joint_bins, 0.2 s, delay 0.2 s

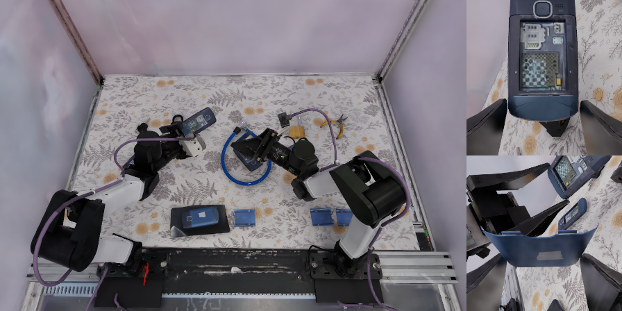R joints 30 100 30 75 -26 59, 311 -4 180, 55 83 9, 49 -24 -83, 58. L joints -18 77 28 35 17 51, 373 163 156, 80 -56 -24, -53 -44 -73, 57. Camera -176 -5 950, 50 2 -86, 1 -100 -2

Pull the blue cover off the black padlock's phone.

126 122 132 114 98 78 50 139 127 122 121 111 79 47
